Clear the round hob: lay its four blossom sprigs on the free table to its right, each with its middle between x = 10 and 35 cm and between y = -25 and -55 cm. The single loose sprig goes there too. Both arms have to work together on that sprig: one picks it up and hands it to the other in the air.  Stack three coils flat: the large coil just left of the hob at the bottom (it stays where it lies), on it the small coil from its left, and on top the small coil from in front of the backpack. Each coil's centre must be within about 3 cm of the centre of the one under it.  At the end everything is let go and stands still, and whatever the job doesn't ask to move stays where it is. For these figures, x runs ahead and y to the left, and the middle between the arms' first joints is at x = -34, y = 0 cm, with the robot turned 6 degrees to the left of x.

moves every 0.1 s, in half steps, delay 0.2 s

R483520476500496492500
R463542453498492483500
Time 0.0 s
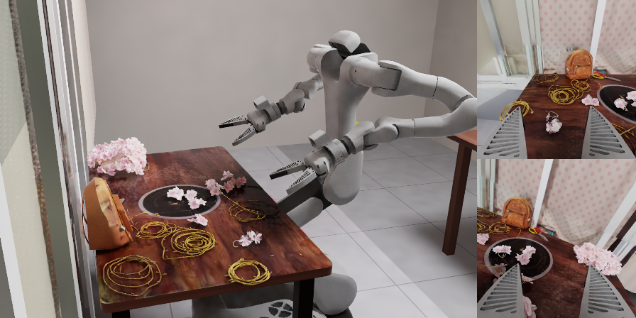C520 R487654747412536468456468584119e618608833 L532657625413538469466500594119e688600638

R437550425496486481494
R421556413497482477494
R414556405497482477494
R408550406496482479500
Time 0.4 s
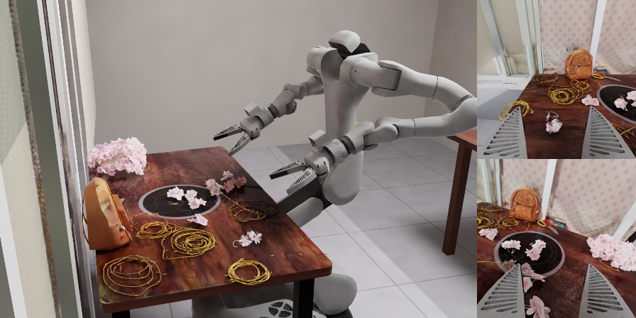C520 R480668735423551460445480581113e600624830 L532657625413538469466500594119e688600638

R403550409496484479494
R400548413497484477500
R410536425498486481500e357518440
R420524437497490485500
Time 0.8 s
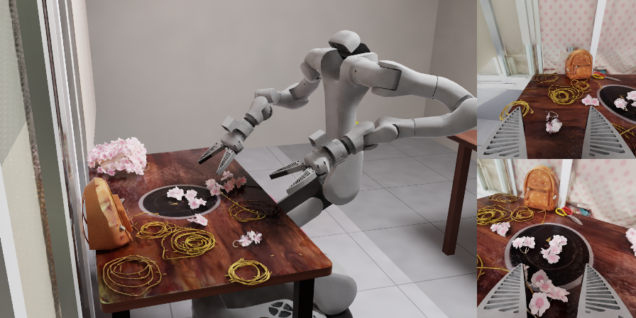C520 R467684715441564450432495573106e569639820 L532657625413538469466500594119e688600638

R452508467497494493500
R474492488
R495496497
hold
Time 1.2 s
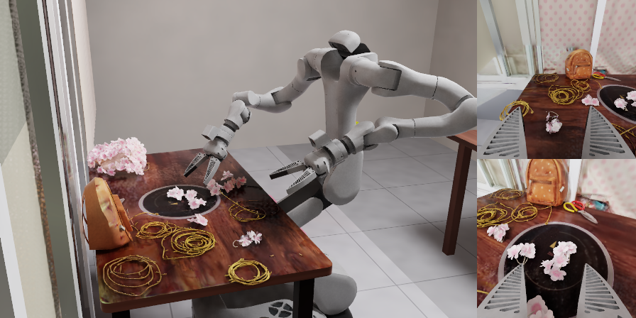C520 R458687708448567447428500570106e553641812 L532657625413538469466500594119e688600638

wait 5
R485526482
R468554466
R468554468
R474542478
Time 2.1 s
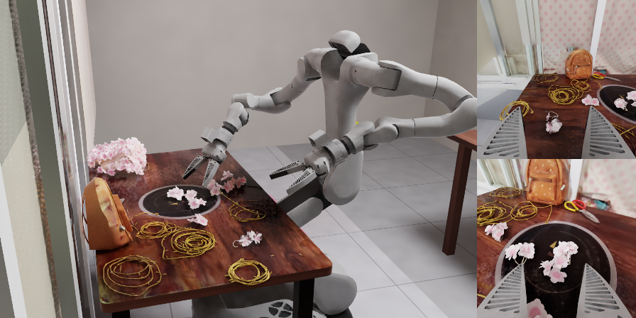C520 R455694705449568447428500569106e552642811 L532657625413538469466500594119e688600638

R488528489
R495514495
R498504498500502500460
R500502498500500500460
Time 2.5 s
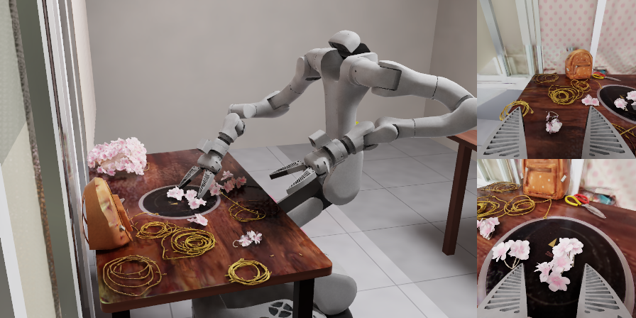C520 R452700702448567447428500570106e551644807 L532657625413538469466500594119e688600638

R500500498500500500460
R502500498500500500460
R500500500500500500460
R500500500500500500460
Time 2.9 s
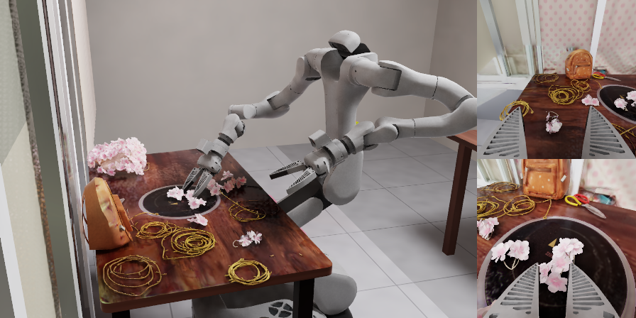C520 R452700702448567447428500570048e551644807 L532657625413538469466500594119e688600638

R502500500500500500460
R502500500500500500460
R514490509
R526480520
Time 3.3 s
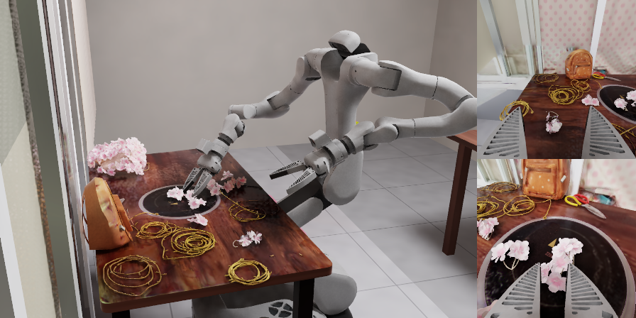C520 R452700702448567447428500570048e552644808 L532657625413538469466500594119e688600638

R532466530
R534456532
R525444528
R519440525
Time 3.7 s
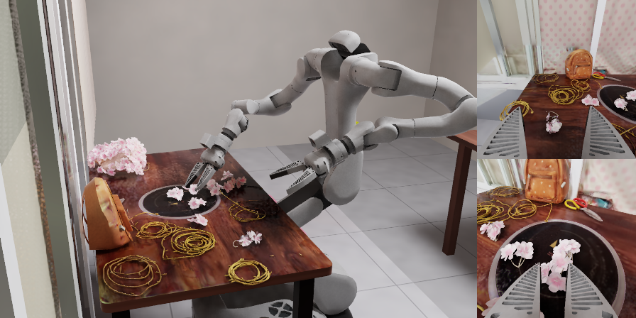C520 R456692706447566446429500570048e553642811 L532657625413538469466500594119e688600638

R511464515
R507492508
R503504505
R503502505
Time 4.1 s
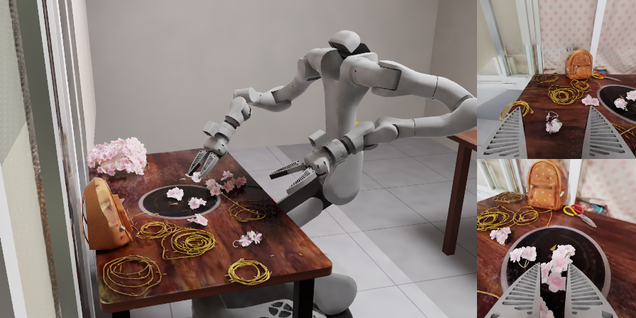C520 R458684708448566447428500570047e553640813 L532657625413538469466500594119e688600638

R503502503
R502502502
hold
hold
hold
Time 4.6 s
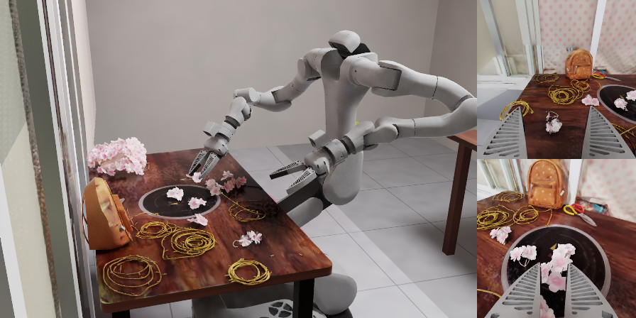C520 R459684709448567447428500570047e553640814 L532657625413538469466500594119e688600638

R486500536500508500506
R473500568500516500500
R462508600500524498500
R455510619500528498500
R453512629500528498500
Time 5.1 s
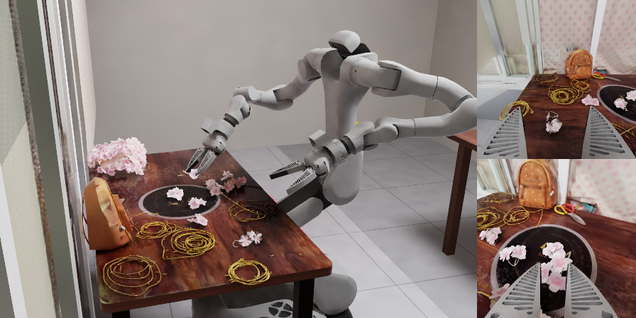C520 R453683721442566452436500577047e557639817 L532657625413538469466500594119e688600638

R458514628500528498500
R456514626498528498500
R454512625498530498500
R454510625498530498500
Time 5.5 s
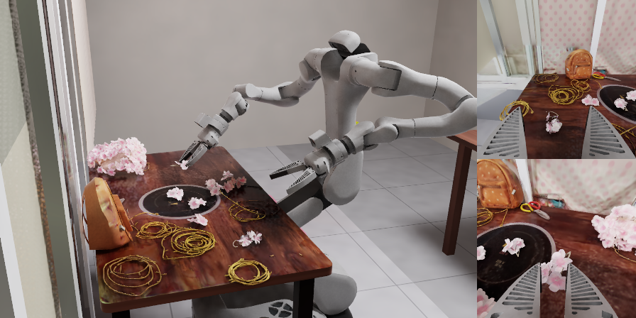C520 R442683747434566465453499588047e563637821 L532657625413538469466500594119e688600638

R452508627498530498500
R449508628500530498500
R448506628500530500500
R446502627500530500500
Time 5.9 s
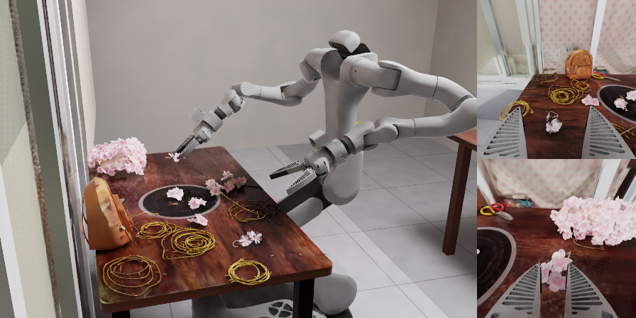C520 R432684773429567479472500596047e565637822 L532657625413538469466500594119e688600638

R443496629500530502500
R450522606500524502500
R457552583500520502500
R477564538498510502500
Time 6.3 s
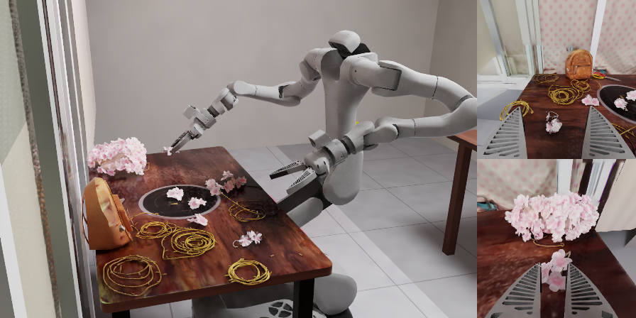C520 R422687798426567494491499600047e563637821 L532657625413538469466500594119e688600638

R488554510
R497534495
R499518496
R497508495500500500538
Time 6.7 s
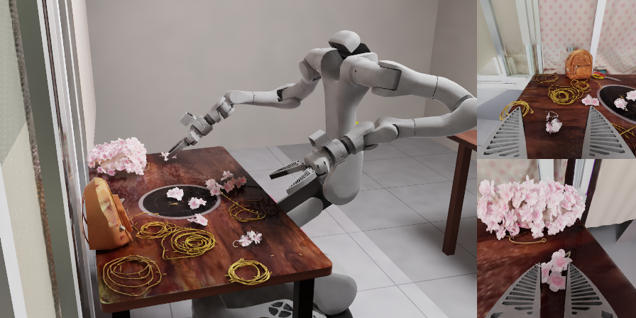C520 R420698803426567497496500600047e563639819 L532657625413538469466500594119e688600638

R499508496500500500538
R497500495500500500523
R497500497
R497500495
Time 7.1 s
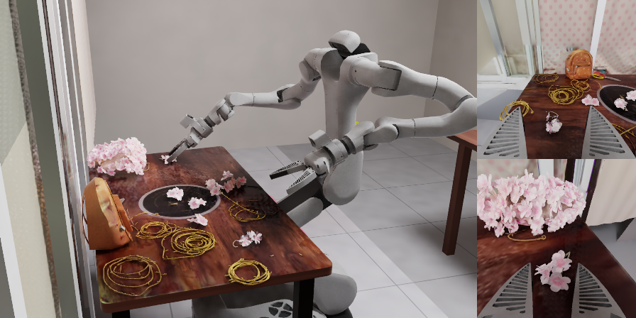C520 R420699803426567497496500600083e563639819 L532657625413538469466500594119e688600638

R499502496
hold
hold
hold
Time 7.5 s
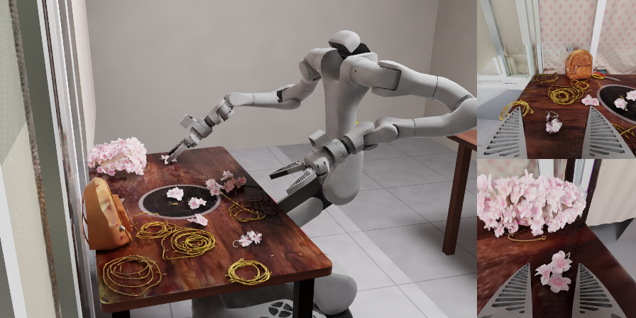C520 R420699803426567497496500600083e563639819 L532657625413538469466500594119e688600638

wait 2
R506466499
R510432500
R520424463500488500500
R533440425502476500500
R536470393500466500500
R533494376500462498500
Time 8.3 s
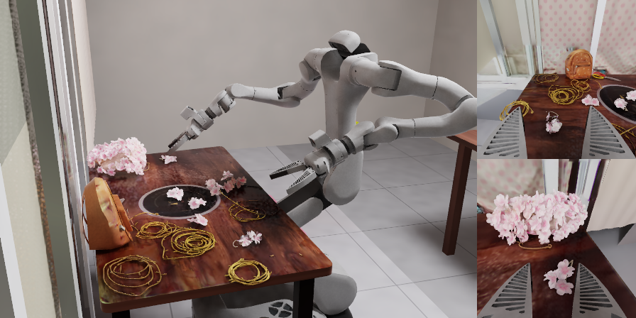C520 R422685796426566491489500599083e563637821 L532657625413538469466500594119e688600638

R533508370502462498500
R527502369502462500500
R521494367500460502505
R518490369500460502505
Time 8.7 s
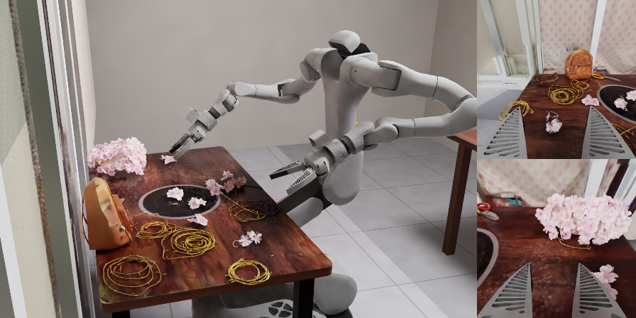C520 R430687770432568472463501593083e561634824 L532657625413538469466500594119e688600638

R518490371499462504500
R516486370499462504500
R516486368499462504500
R512482370499462504500
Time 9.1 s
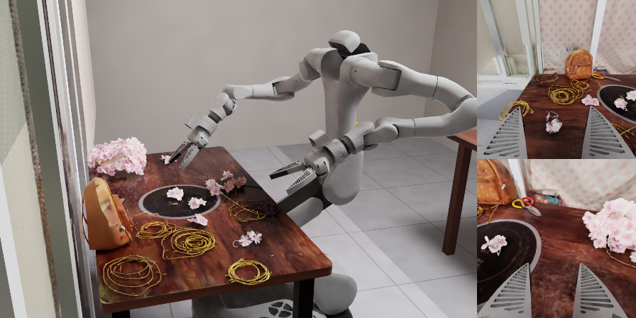C520 R436689743443568454438501579087e554631823 L532657625413538469466500594119e688600638

R510480369499462504500
R506474370499462506500
R500472387497468505505
R499474403497474503505
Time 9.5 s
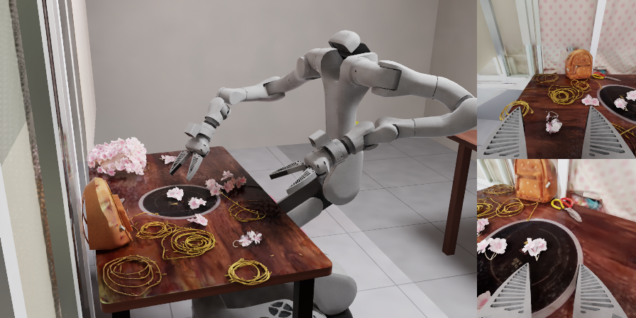C520 R442690717458569441419501559087e543631817 L532657625413538469466500594119e688600638

R494478445497488503500
R492482480
R496494499
R496496501
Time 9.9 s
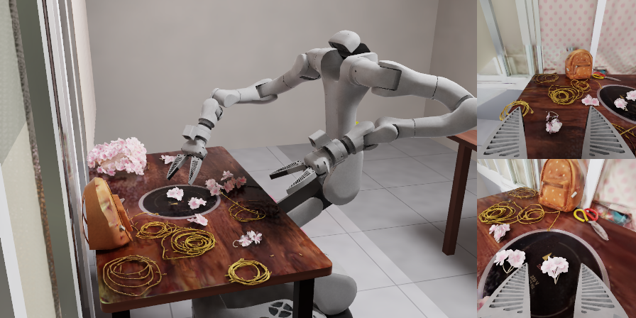C520 R443688705464567435413500549091e536632812 L532657625413538469466500594119e688600638

R498496502
R498496500
hold
hold
hold
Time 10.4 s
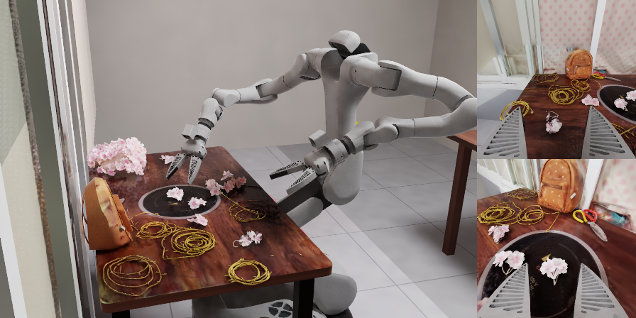C520 R442687704463567435413500550091e536632811 L532657625413538469466500594119e688600638

hold
R490526479500494500500
R479552456500488500500
R479552455498488500500
R477538464498492502500
R490526481
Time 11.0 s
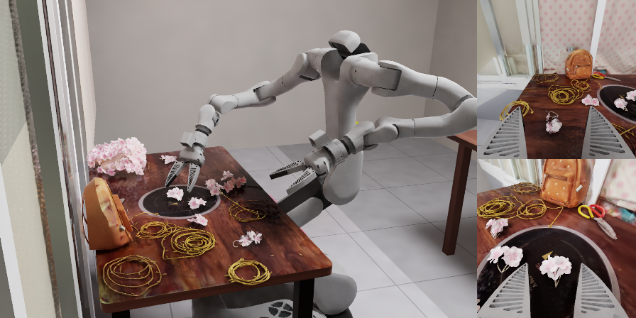C520 R440696699467567434411500545091e534634807 L532657625413538469466500594119e688600638

R496512491
R499502496500500502460
R501502496500500500460
R503502497500498500460
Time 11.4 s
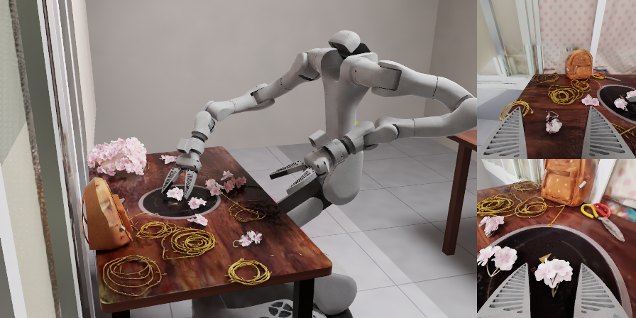C520 R438699698467567433410500544073e533635803 L532657625413538469466500594119e688600638

R502504498500498500460
R502502500500500500460
R502502500500500500460
R502470500
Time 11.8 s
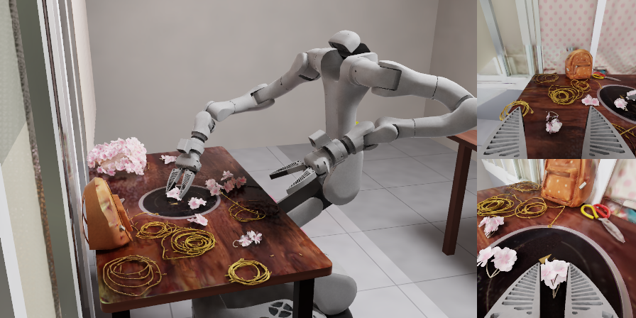C520 R438699697467566433410500543048e533635803 L532657625413538469466500594119e688600638

R504440501
R496416501
R493412503
R491444502
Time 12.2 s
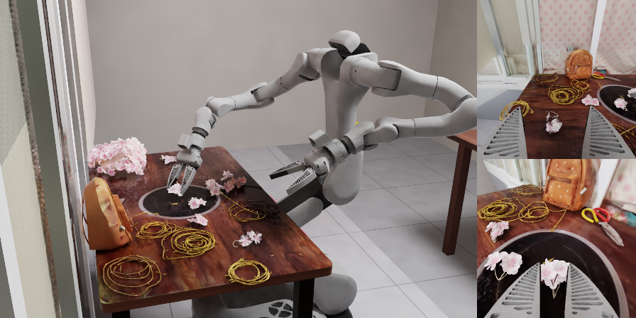C520 R440691697468567433410501543048e532633804 L532657625413538469466500594119e688600638

R491476502
R495494503
R496494501
R496494501
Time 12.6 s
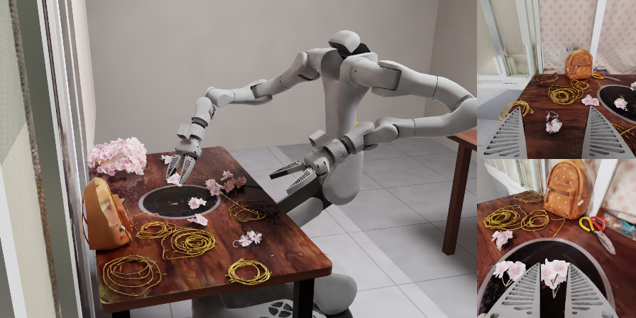C520 R439684697468567433410500543048e530631805 L532657625413538469466500594119e688600638

R496494501
R498496502
hold
hold
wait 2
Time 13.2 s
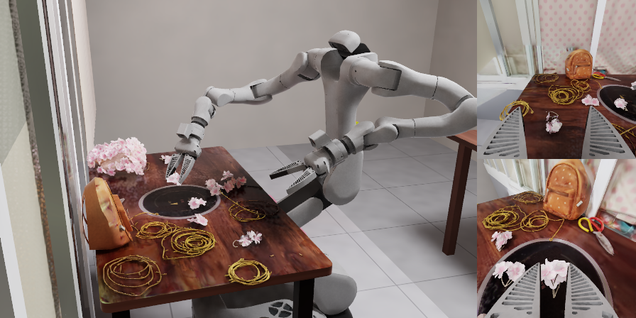C520 R439684697468567433410500543048e530631806 L532657625413538469466500594119e688600638

R493500533500510500506
R486500564500522500500
R488516604503532497500
R492524623503538495500
R489528635503542497500
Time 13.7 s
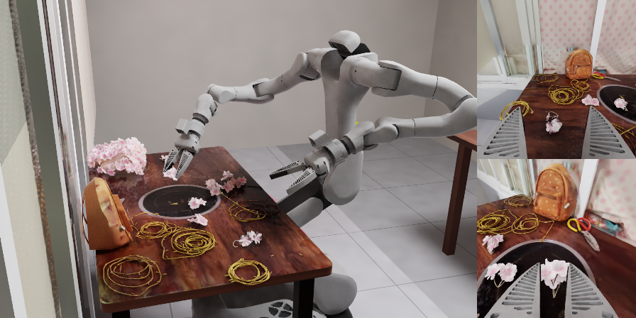C520 R434680708458565437417500556049e535631810 L532657625413538469466500594119e688600638

R495532634503540495500
R498534633503540495500
R494530632503542495500e559528509
R495530628501542494500e556534498
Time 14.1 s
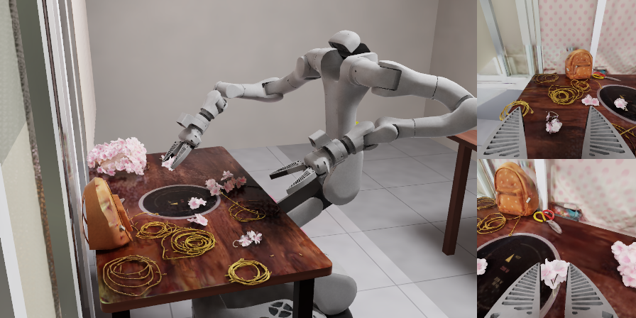C520 R428680735440565453437499578049e545632817 L532657625413538469466500594119e688600638

R493528623499540496500
R490524623499540496500
R489522625499542496500
R491550598499534496500
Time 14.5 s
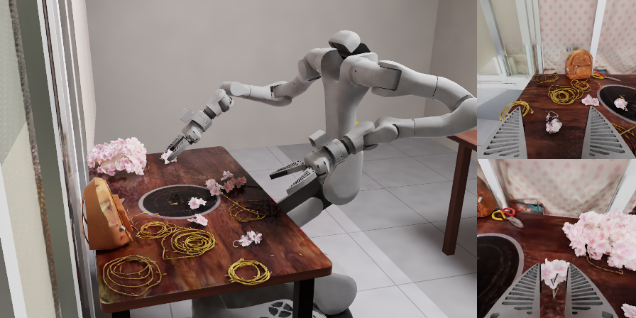C520 R423682762430566473463499593048e554637817 L532657625413538469466500594119e688600638

R496578573498524498500
R500578537500512498500
R507570508
R505544497
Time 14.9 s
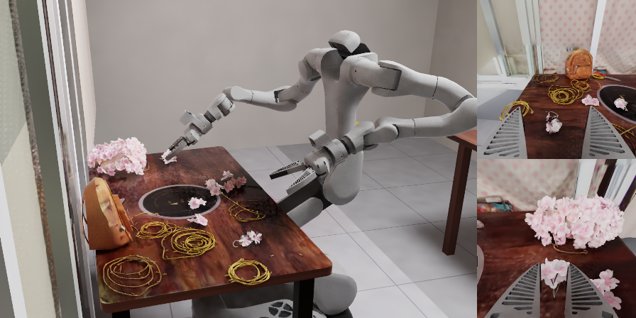C520 R421691778427566486481500598048e559641815 L532657625413538469466500594119e688600638

R504526499
R505516497500500500538
R505514497500500500538
R505512497500500498523
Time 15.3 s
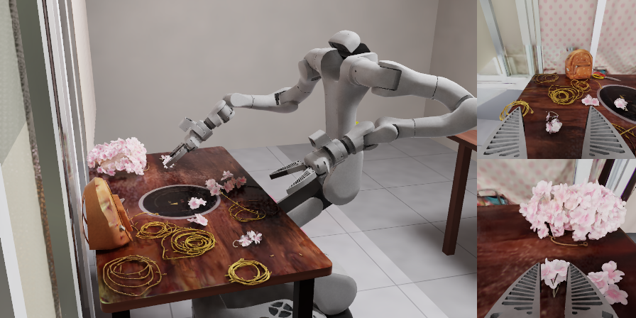C520 R421696778427566486481500598063e560642815 L532657625413538469466500594119e688600638

R507512497
R505510497
R505508495
R503504497
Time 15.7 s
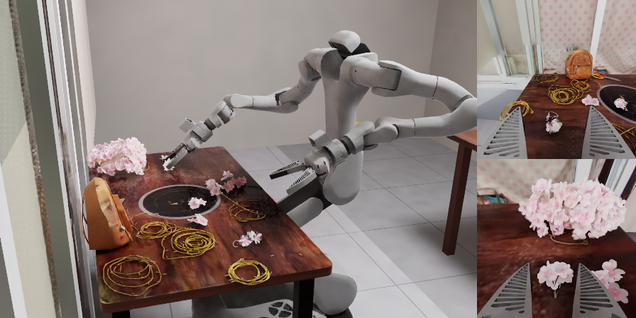C520 R421697778427567486481500598085e561642814 L532657625413538469466500594119e688600638

hold
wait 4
R506466501
R512432503
R527424469500490502500
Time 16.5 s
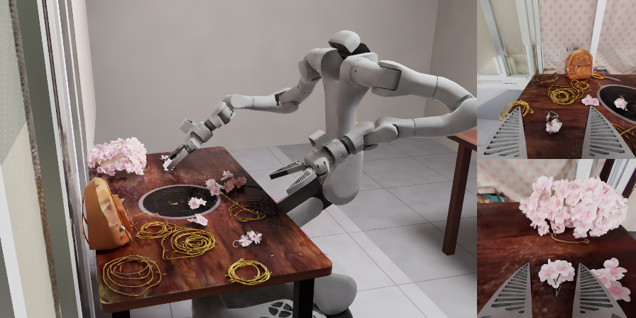C520 R423696777428567486481500598085e560642815 L532657625413538469466500594119e688600638

R548444429500482500500
R557474400500476500505
R555494387502472500505
R560508376500470498506
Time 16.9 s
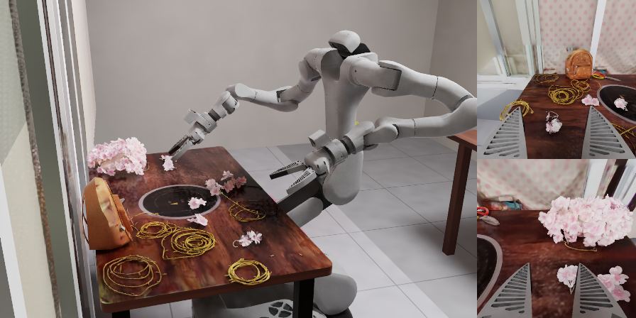C520 R429683765428566478471500596087e560641816 L532657625413538469466500594119e688600638

R555502379500470500500
R549496378500472502505
R549496378502472502500
R547494379501472504500
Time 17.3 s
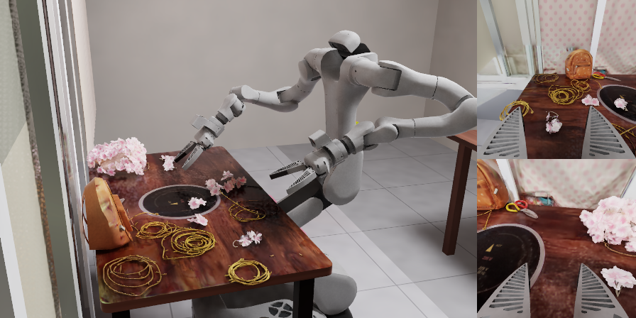C520 R442686739436568464452501588093e559642815 L532657625413538469466500594119e688600638

R545492381499472504500
R545492377500472502506
R543490376500472502506
R541486376499472504506e453502469
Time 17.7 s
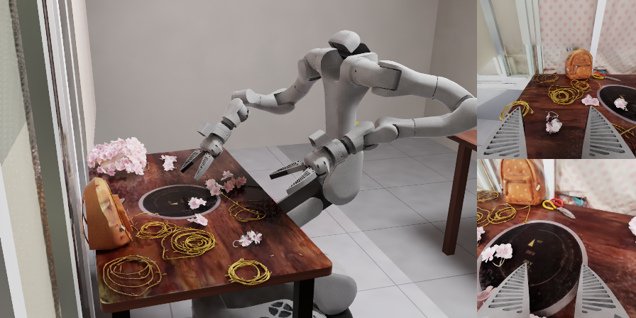C520 R454688714444568452435501576097e555643811 L532657625413538469466500594119e688600638

R541486376497472503500e452500465
R529484396497476503500
R521484413497480503500
R510490453500490502500
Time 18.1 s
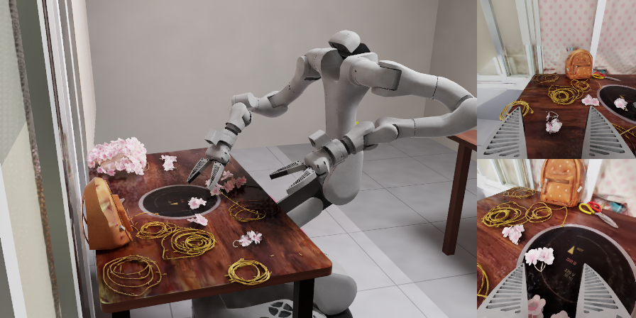C520 R464688691455568442422501562102e547644804 L532657625413538469466500594119e688600638

R497492485
R494496501
hold
hold
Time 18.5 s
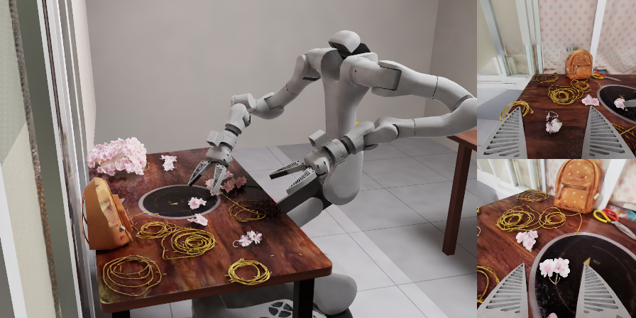C520 R466687685457567440419500558102e544645800 L532657625413538469466500594119e688600638

hold
R484526480
R472552461
R473554463
R477544474
R488530487
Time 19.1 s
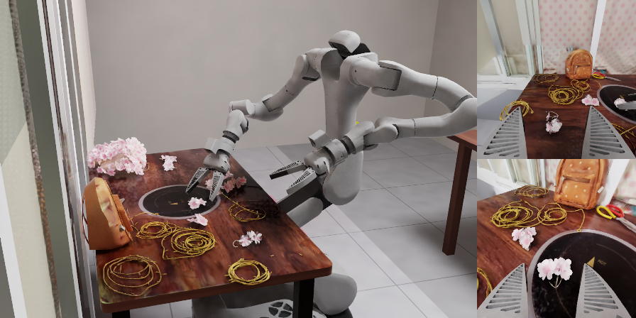C520 R462696680457568440419500558102e543646797 L532657625413538469466500594119e688600638

R495514493
R498504498498500502460
R500500498500500502460
R502502500500500500460
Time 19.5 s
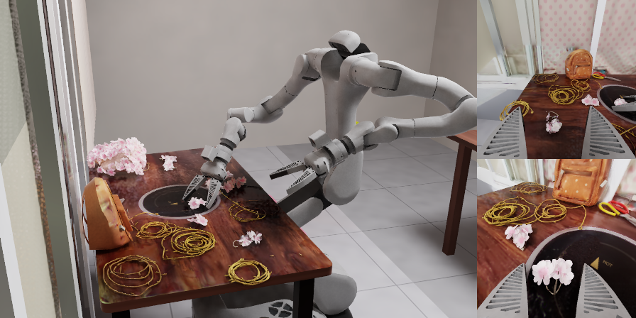C520 R460699678456567440419500559083e543646795 L532657625413538469466500594119e688600638

R504506501500500500460
R504506501500498500460
R504506501500498500460
R502472502
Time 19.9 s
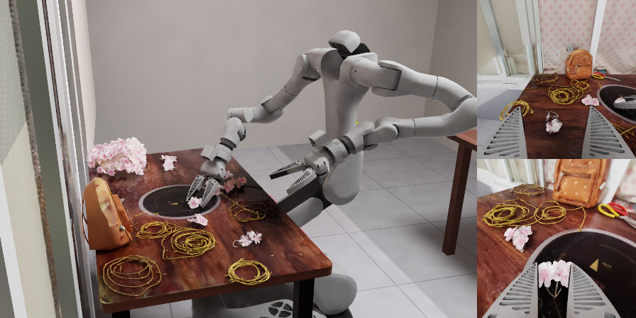C520 R461699678456567439419500558057e543646795 L532657625413538469466500594119e688600638

R502438500
R496416499
R495412497
R495444497
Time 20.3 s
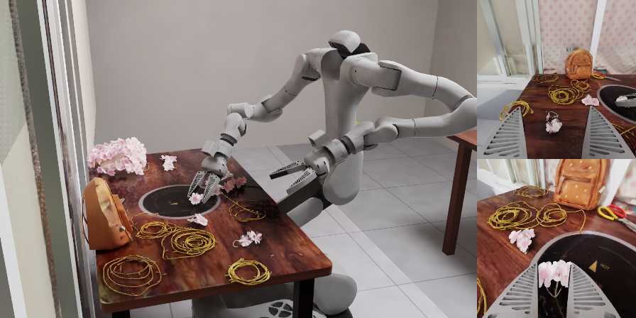C520 R462691679457567440419500558057e542646795 L532657625413538469466500594119e688600638

R495474497
R496490499
R496490499
R494490499
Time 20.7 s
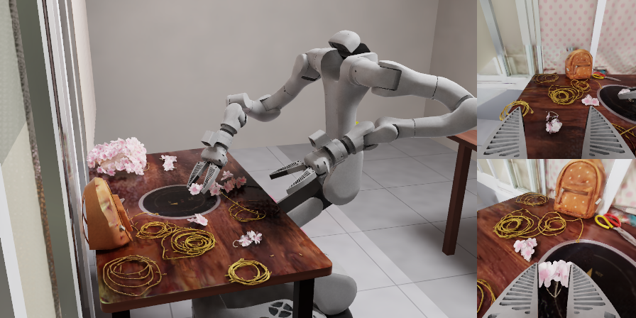C520 R462685679457567440419500558057e539645793 L532657625413538469466500594119e688600638

R494492499
R496494499
hold
hold
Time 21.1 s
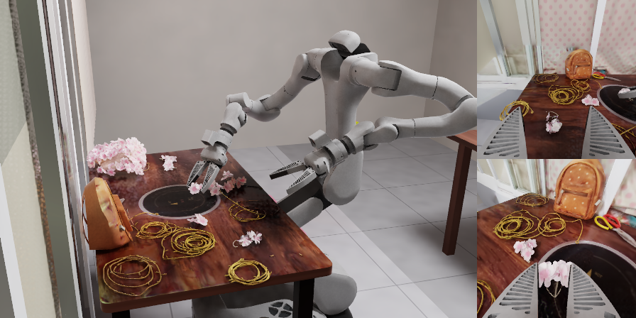C520 R461684678457567440419500558057e539645793 L532657625413538469466500594119e688600638

hold
hold
R487500530500508500506
R473500560500516500500
R463512596502522498500
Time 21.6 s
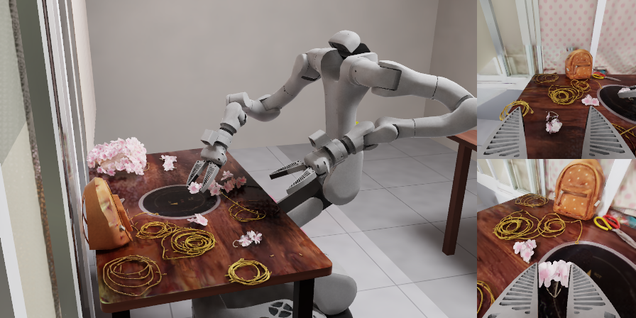C520 R459682680455566440420500560057e540645795 L532657625413538469466500594119e688600638

R457516613500526498500e528486561
R452516625500528498500e531482566
R449518628502528498500
R452518627502528498500
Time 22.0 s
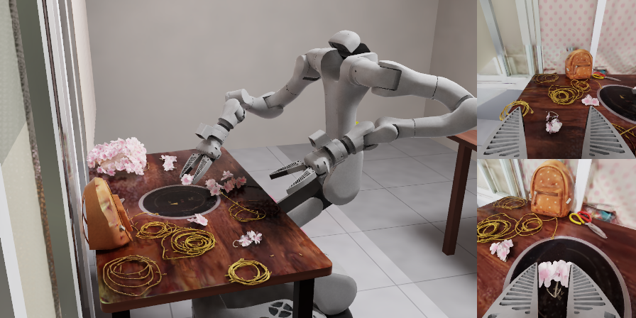C520 R449682700445566448431500573057e544643802 L532657625413538469466500594119e688600638

R454520625503528497500
R454520625503528497500
R452518625500528498500
R452518625500528498500
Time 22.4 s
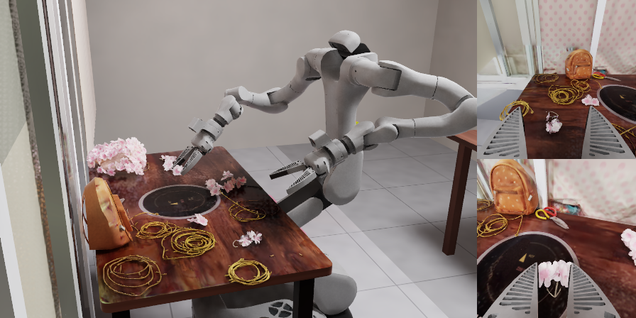C520 R438682725437566460447500585057e549641810 L532657625413538469466500594119e688600638

R455520623500528498500
R464546599502522498500
R474576574502518498500
R492580537500508498500
